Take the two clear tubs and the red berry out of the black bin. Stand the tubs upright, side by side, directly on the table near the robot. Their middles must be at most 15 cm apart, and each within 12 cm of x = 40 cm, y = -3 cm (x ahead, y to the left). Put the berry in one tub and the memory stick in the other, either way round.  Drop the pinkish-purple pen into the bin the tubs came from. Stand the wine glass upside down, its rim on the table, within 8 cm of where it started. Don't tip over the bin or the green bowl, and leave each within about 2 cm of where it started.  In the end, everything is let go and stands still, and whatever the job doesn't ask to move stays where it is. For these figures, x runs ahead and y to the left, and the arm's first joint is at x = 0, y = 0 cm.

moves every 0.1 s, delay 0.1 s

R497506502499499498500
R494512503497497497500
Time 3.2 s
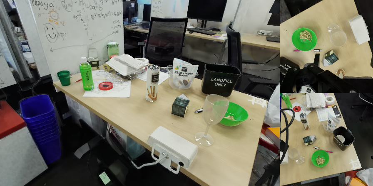C532 R588513357492600504408494462088e658448255

R487524507494494493490
R480533510492492491490
R478534513492491490492
R476535517491490489492
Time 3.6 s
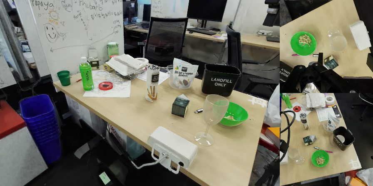C532 R585522357499600496409497458077e654445261

R475536520491489488491
R474536521491488488491
R473537521490488487500
R473537521490488487500
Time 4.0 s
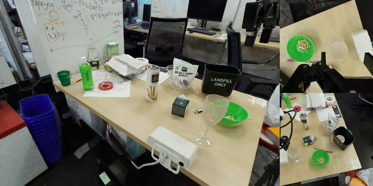C532 R578533361510599488413503450068e643442275

R474536520490488487500
R475536519489488487491
R475536518488488487491
R475535518488488487492
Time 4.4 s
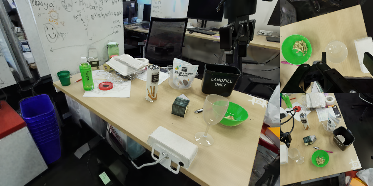C532 R571546364523595480420507441059e630443291

R475535519488488486500
R474536519488488486500
R474536519489488486500
R474537519489488487490
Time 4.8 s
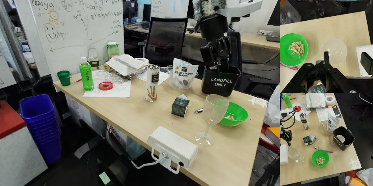C532 R565558368536589474427510432059e616449306

R475538519488488486490
R477536518488489487492
R479538518488489487500
R481540517488489486500
